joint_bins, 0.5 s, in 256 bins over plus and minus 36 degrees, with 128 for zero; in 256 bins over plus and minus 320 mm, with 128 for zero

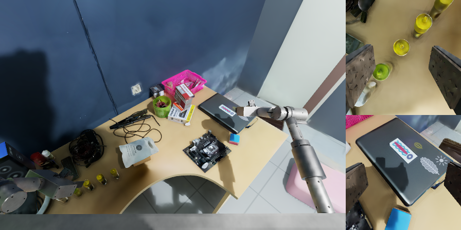R joints 113 -102 -67 -79 9 52 -6, 727 -397 216, 73 0 -68, 0 -100 0, 78. L joints 115 93 -74 -116 -12 57 -1, 362 423 152, 40 -17 -90, -39 -92 0, 54. Torso joints 397. Base. Camera 83 -1 862, 69 0 -73, 0 -100 0

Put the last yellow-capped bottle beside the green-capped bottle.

done
